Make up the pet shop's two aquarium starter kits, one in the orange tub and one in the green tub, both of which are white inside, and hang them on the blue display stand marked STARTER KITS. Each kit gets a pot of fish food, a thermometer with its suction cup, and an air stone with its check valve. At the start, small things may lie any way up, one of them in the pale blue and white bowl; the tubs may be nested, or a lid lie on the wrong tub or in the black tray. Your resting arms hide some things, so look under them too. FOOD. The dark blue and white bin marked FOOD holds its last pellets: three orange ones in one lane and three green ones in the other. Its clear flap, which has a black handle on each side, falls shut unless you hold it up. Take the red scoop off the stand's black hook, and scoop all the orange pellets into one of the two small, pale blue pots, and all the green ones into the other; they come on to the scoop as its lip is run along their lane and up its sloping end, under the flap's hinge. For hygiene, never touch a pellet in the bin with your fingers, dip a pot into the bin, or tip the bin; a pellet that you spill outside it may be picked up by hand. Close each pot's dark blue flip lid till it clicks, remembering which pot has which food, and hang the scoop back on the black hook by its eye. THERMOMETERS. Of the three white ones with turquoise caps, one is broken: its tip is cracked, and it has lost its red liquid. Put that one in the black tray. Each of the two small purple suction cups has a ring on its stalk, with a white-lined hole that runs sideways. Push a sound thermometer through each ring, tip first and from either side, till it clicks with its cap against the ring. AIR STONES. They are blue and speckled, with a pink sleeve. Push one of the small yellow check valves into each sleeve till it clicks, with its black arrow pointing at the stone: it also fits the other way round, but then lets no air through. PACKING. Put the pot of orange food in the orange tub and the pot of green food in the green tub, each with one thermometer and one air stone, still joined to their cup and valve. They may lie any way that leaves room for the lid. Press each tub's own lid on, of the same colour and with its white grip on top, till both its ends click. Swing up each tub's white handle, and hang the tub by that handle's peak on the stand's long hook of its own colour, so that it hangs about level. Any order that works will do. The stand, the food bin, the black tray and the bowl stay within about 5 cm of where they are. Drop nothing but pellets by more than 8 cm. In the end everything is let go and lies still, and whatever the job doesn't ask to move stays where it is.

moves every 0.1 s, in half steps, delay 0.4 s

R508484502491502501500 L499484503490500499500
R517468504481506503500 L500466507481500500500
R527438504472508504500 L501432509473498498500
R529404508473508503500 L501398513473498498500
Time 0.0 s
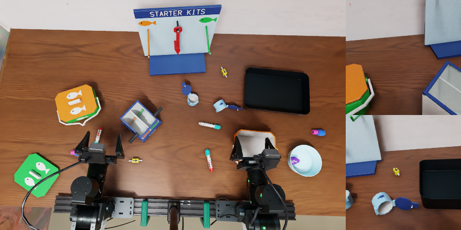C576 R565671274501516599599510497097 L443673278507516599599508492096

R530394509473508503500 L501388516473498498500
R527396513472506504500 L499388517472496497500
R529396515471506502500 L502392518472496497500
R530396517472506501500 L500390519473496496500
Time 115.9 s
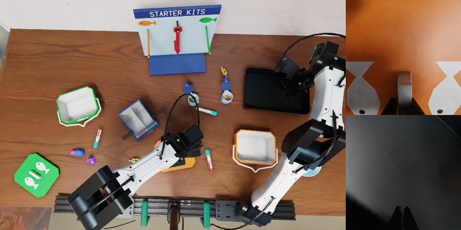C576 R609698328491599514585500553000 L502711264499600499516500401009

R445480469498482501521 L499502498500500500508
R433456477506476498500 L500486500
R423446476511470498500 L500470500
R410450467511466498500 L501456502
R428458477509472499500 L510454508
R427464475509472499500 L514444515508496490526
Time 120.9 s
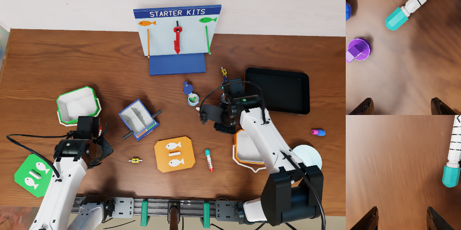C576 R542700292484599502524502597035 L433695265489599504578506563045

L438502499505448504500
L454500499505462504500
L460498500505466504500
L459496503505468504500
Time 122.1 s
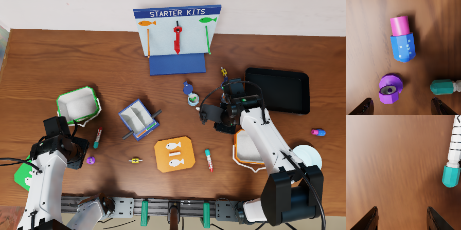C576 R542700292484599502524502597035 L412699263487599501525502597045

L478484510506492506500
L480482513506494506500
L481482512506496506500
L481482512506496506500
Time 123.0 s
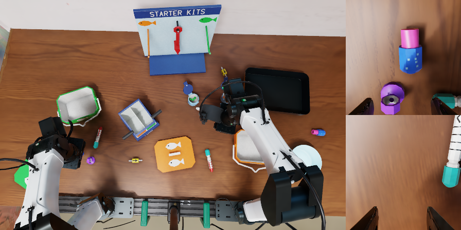C576 R542700292484599502524502597035 L409700263486599501515501599045

L498496501
L499496503
hold
hold
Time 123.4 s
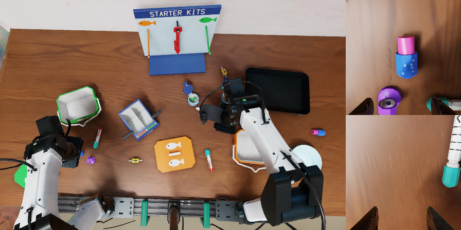C576 R542700292484599502524502597035 L408699264484599502514501599045

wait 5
R495500525500504500500
R491500546500506500500
R488500560500510500500
R491508546497510499500
R492512536494510499500
R492510531494508499500
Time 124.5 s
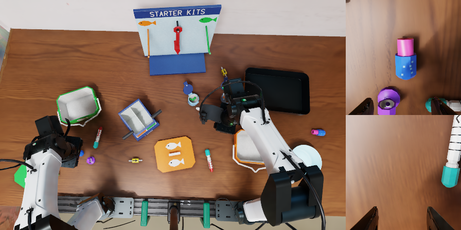C576 R542699293483599503524501597035 L407698264484599502514500599045

R494510532494508499500
R496510527494508499500
R496510524494508499500
R497512521494508499500
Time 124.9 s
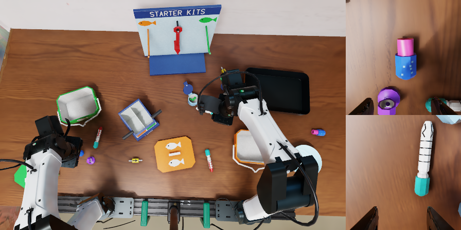C576 R540698301483598506527499596035 L407698264484599502514500599045

R497512521494508499500
R497514521494508499500
R498514515494506499500
R499514510493506497500
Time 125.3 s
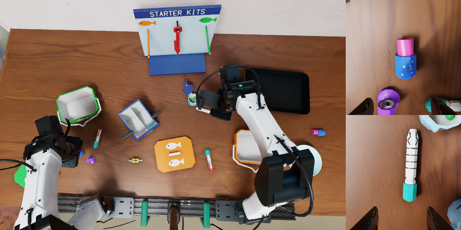C576 R539698305483598506528499596035 L407698264484599502514500599045

R499512506493504497500
R500512507494504499500
R502512506494504499500
R502514506494504499500
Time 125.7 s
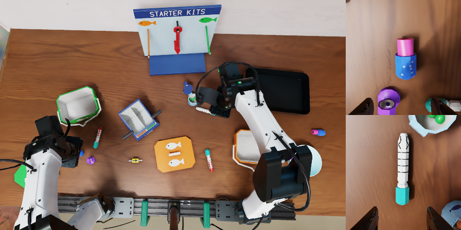C576 R539698307483598507530499595035 L407698264484599502514500599045

R502512503494504499500
R501506502
hold
hold
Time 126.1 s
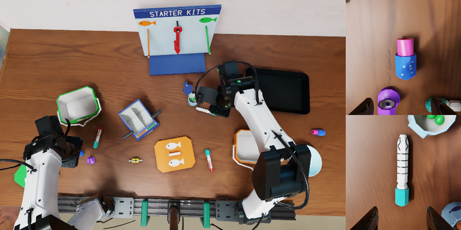C576 R538698307483598506530499595035 L407698264484599502514500599045

hold
hold
hold
R500518500
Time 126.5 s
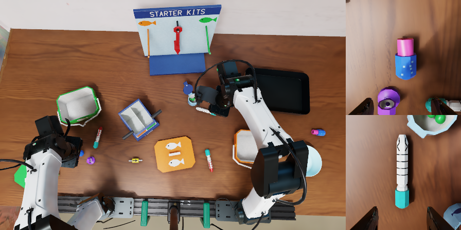C576 R538700308483598504532501595035 L407698264484599502514500599045

R497532499
R495550496
R494560487
R494554480493500497500
R496548479493500497500
R497542485
R497540485
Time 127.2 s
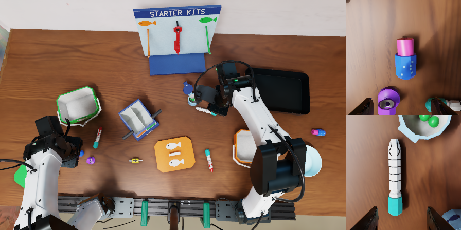C576 R538703310483598506532500595035 L407698264484599502514500599045

R499538484
R498532482
R499530484
R499532484
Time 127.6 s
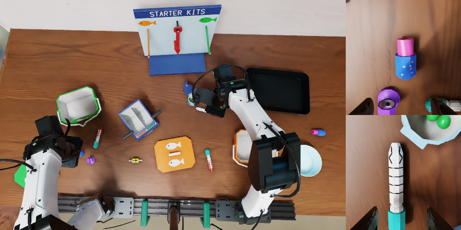C576 R537708309483598506532500595035 L407698264484599502514500599045

R499534484
R498532482
R500526481
R501520483
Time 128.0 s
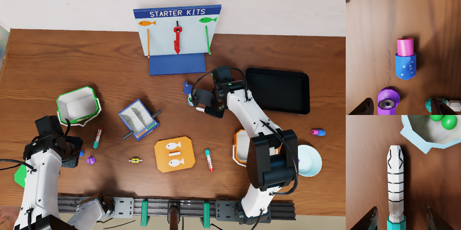C576 R536711310483598505533501595035 L407698264484599502514500599045

R501516483
R502516485
R502516485
R502516485
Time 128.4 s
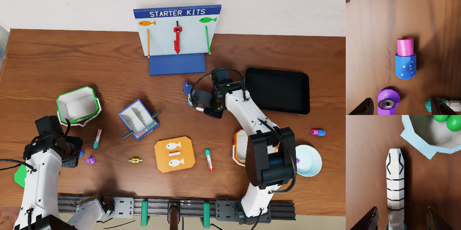C576 R536714310483598505533501595035 L407698264484599502514500599045

R501512487
R500506493
R500504496
hold
hold
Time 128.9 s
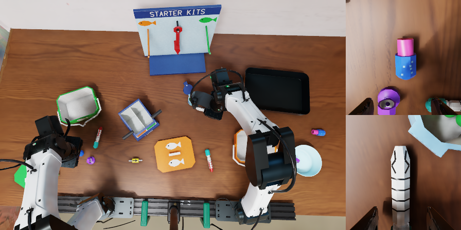C576 R536715308484599504533502595035 L407698264484599502514500599045

hold
hold
R500498500501500502465
R500498500501500502465
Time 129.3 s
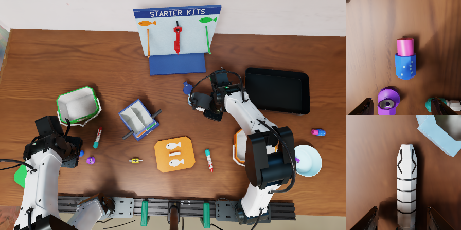C576 R536716307484599503532502595035 L407698264484599502514500599045

R500498500500500500488
R500498500500500500489
R500498500500500500489
R500498500500500500489
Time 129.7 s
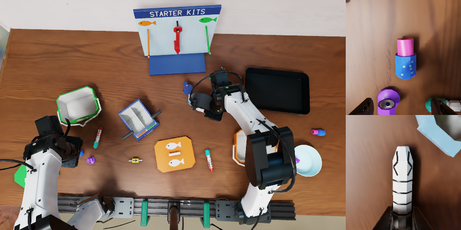C576 R536716307484599503532502595013 L407698264484599502514500599045

R503476498
R506454498
R510428501
R512402511508500502490
R523390533517506504490
R536392541519510504490
R561410544517518504490
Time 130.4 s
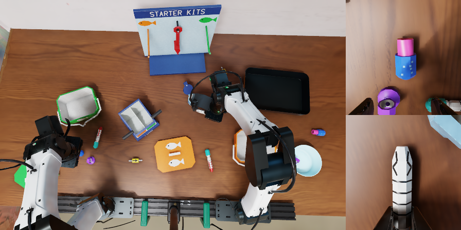C576 R537716305485599499532506594013 L407698264484599502514500599045

R577426543514522503490
R568438540514520503490
R571442540513520501490
R574444538513522501490
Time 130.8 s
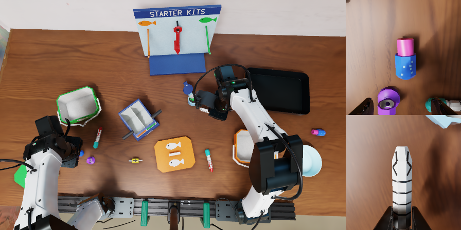C576 R539706305485599499534507594013 L407698264484599502514500599045

R584446541513526501490
R569456534510520501490
R568462532507520500490
R574470534507524500490
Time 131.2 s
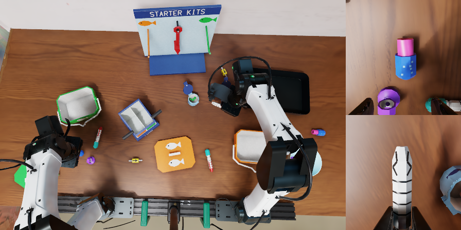C576 R551701309485599502546506588012 L407698264484599502514500599045

R586476535504528500490
R593484531503530501490
R594486532504530500490
R594486532504530500490
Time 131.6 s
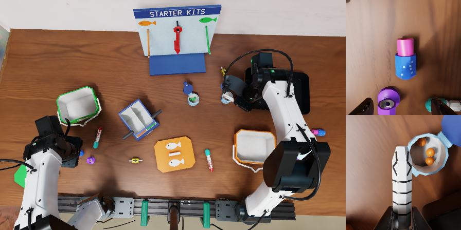C576 R563696313485599507556503583012 L407698264484599502514500599045

R571486526504524500490
R573490525504524500490
R577492527502524499490
R592494532502528499490
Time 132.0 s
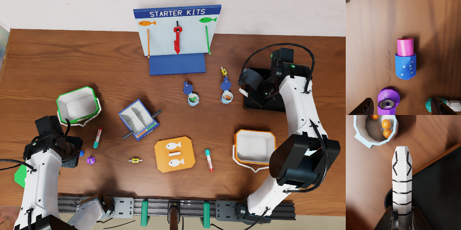C576 R575695317486599509567502574012 L407698264484599502514500599045

R576494522503524498490
R575498521504524500490
R580498525504526500490
R569498522504522500490
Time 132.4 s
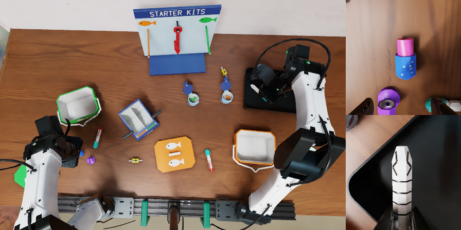C576 R588696322488599511577502564012 L407698264484599502514500599045

R562502515503520501490
R555502515502518499490
R544510517503514498490
R537520510503512498490
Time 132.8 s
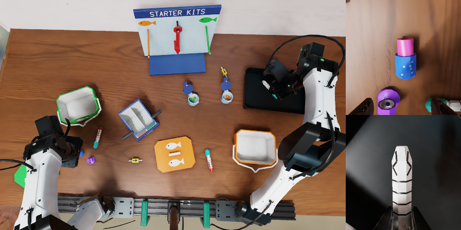C576 R599697325490599513584502554012 L407698264484599502514500599045

R527532504502508499490
R519540500
R513540491
R512540490
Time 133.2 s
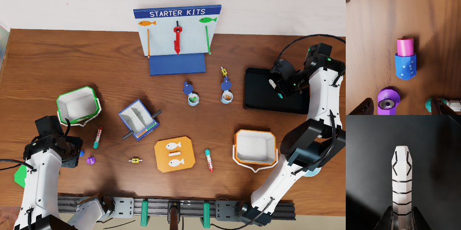C576 R605700327491599513588502547012 L407698264484599502514500599045

R513536494
R515534493
R512530490
R512524490
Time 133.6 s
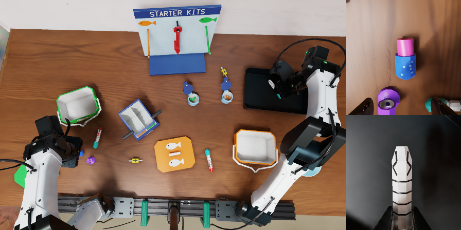C576 R606705328492599515589501546012 L407698264484599502514500599045

R513522491
R513522494
R513524494
R515524493
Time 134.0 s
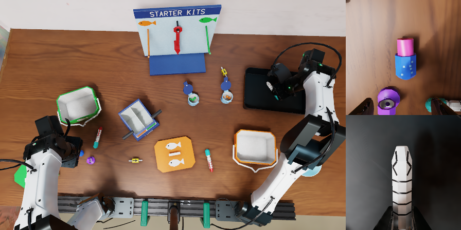C576 R606710328491599514589501546012 L407698264484599502514500599045

R513518491
R512512492
R513506494
R513506494
